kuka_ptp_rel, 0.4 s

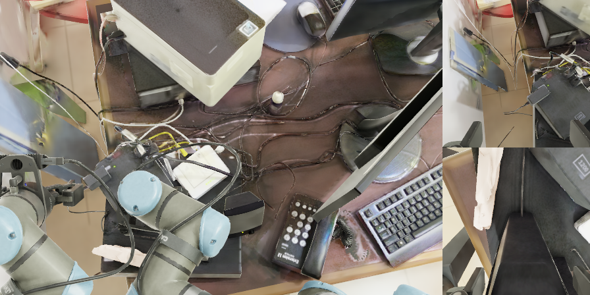R joints -31 -77 -111 -92 86 -25, 311 16 258, -2 -17 -99, 99 -12 0, 87. L joints -45 -53 -109 -85 72 41, 370 261 444, 50 3 -87, 1 -100 -3, 87. Camera 82 -57 1462, 33 -1 -94, -4 -100 0

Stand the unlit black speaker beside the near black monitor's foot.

R: PTP_REL {A1 -0.15, A2 -0.09, A3 -1.30, A4 1.39, A5 -0.03, A6 -0.14}
R: GRIP(87.6)
